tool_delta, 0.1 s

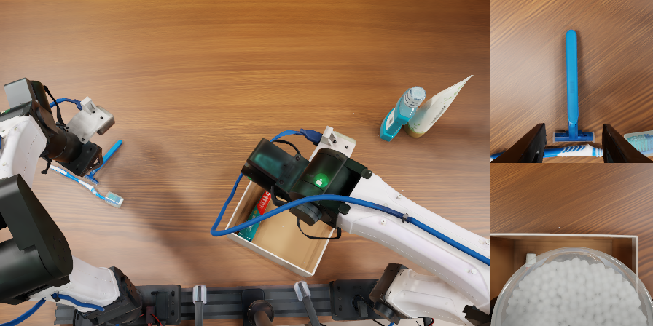R 119 709 192, 18 92 36, 89 0 -45, 81. L -323 819 284, 12 98 17, 84 -1 -54, 41. Camera 890, 0 95 31, 100 0 0

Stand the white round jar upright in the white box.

R484508524496499498460 L500500500500500500501
